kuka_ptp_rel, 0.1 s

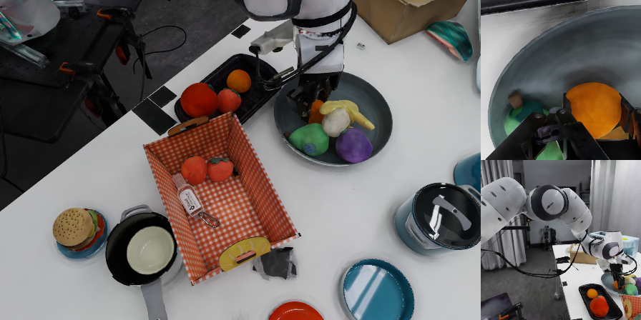R joints -4 52 -5 -84 -2 147 32, 745 -118 28, 15 -11 -98, 59 81 0, 48. Camera 692 -549 577, -12 45 -89, 97 23 -2

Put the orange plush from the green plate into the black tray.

PTP_REL {A1 -0.66, A2 -3.39, A3 0.98, A4 -3.16, A5 0.05, A6 -0.77, A7 -2.76}
GRIP(7.4)
